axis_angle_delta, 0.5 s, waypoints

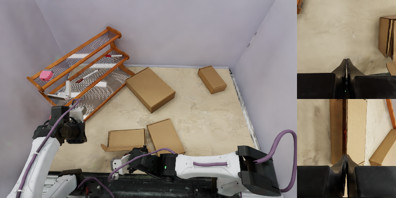R 141 65 110, 46 64 -62, 75 10 66, 1. L 192 302 98, 42 -13 -90, -2 -99 14, 0. Camera -89 -3 856, 56 1 -83, 3 -100 0

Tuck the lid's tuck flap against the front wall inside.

right position: -0.9 2.1 1.7; rotation: 0.83 -0.54 0.17 9.2; gripper: 0.0
left position: -0.3 0.0 -0.3; rotation: 0.06 0.98 0.18 1.1
